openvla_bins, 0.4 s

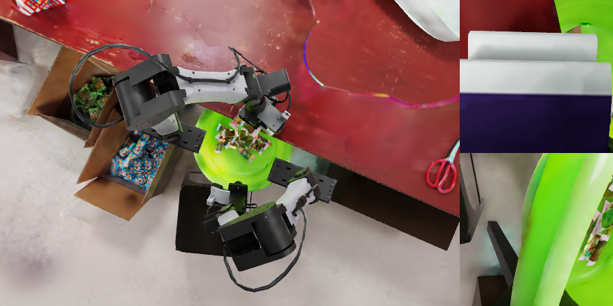R 31 118 964, 8 -41 91, 8 -91 -42, 15. L 104 -116 836, 29 24 93, -63 78 -1, 63. Camera 865, -2 -3 -100

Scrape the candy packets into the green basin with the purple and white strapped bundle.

128 128 128 128 128 128 0 123 135 127 128 127 128 143
